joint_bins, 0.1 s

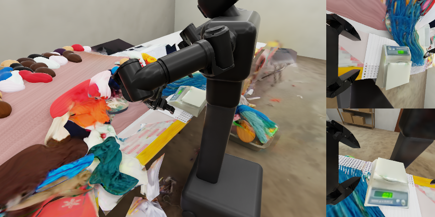R joints 79 -100 -56 -128 -23 42 85, 180 -303 175, -62 20 -76, 78 6 -63, 94. L joints 103 128 64 -119 44 23 -18, 277 32 68, -9 -62 -78, -99 10 4, 94. Camera -113 920 736, 35 -75 -56, -91 -42 0

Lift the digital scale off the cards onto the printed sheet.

130 125 128 131 126 128 125 147 128 131 128 124 129 135 133 255
